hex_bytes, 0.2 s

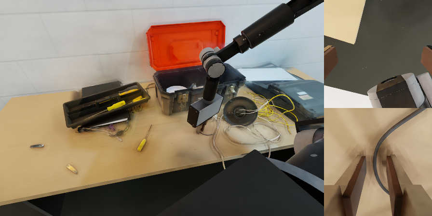R 166 524 436, 0 100 0, 80 0 60, 17. L -612 261 75, -1 100 -1, 50 0 -86, 74. Base. Head -30 42. Camera 539, 0 67 74, 100 0 0

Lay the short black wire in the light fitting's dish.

800800810800800800C72800800800800800800000800800800800800
